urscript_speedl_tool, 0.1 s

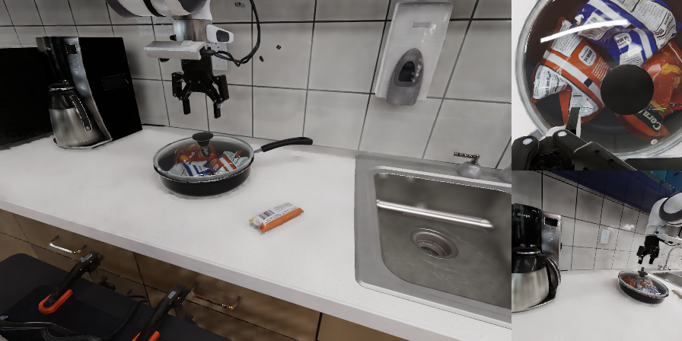R -140 183 646, 0 100 0, -93 0 38, 88. Camera 361, 0 47 88, 100 0 0

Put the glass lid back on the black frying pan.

speedl(in_tool([-0.004, 0.003, 0.000, 0.00, 0.00, 0.00]), a=5)
rq_move(0)
